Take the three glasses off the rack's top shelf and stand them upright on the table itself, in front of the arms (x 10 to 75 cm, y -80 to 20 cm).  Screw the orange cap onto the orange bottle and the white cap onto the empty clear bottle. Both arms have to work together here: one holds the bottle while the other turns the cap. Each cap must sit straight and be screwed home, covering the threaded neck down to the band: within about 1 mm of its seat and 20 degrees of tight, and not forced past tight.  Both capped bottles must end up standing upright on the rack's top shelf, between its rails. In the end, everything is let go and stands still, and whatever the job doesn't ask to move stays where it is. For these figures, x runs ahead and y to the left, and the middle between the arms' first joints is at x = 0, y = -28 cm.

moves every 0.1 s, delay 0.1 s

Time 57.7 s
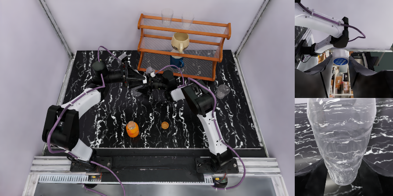C560 R479726400401499513513499599054 L494667373599504517504400502029

R477478489516504494490 L497490533478484504490
R466472481525505490490 L491490544468476507490
R462467475531506487490 L485494550460470509490
R470467478532505488490 L476503545454465512490
R481471486530506490490 L468509539451462514490
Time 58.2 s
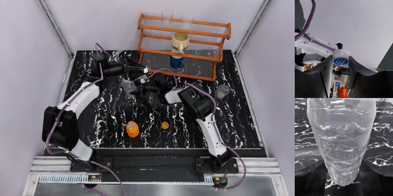C560 R466722393401507515513477596054 L494661386591518537505405531029

R496479498521506493490 L457517525450460516490
R505487504513505496490 L450522513449460518490
R508488506508504498490 L442528494450460521490
R507484503507502500490 L436530480451460523490
R506483502506502500490 L431532463454462525490
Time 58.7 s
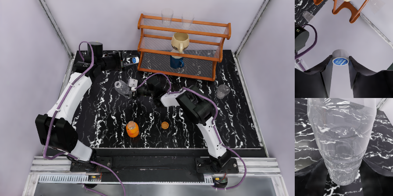C560 R463721392403511520514462591054 L479661392561557554497433574029

R505483501505501501490 L428532451456464526490
R504482501504501501490 L435535450462470524490
R502483501503500502490 L443537452466475522490
R502489501 L459540464474482516490
R501498501 L471538476480487512490
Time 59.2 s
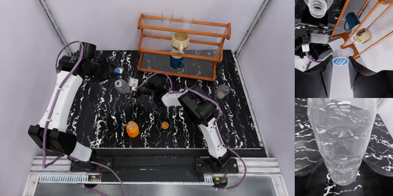C560 R464717392403510521515458590054 L462667380529585543484460590029

R501504500 L482530487488491507490
R500505499 L488527492491494504490
R499505498 L492520494493496503490
R499504498 L493512496495497502490
R499504498 L495508497497497501490
